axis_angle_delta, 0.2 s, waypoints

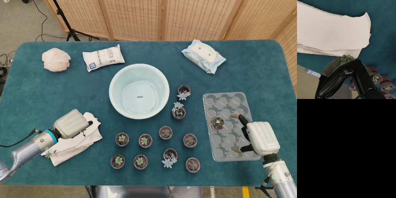R 341 -325 156, 27 63 -72, 94 -1 34, 102, tips -24 72 137, -34 160 141, -29 81 87, -42 78 75, -55 82 61. L 406 249 80, -21 -14 -97, 58 -82 0, 21, tips 27 94 112, 49 115 133, 46 76 89, 53 76 66, 69 76 56. Camera 209 -26 859, 37 0 -93, -6 -100 -2

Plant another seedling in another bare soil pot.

left position: -0.3 -5.0 1.0; rotation: -0.79 0.49 -0.36 0.6; gripper: 1.8
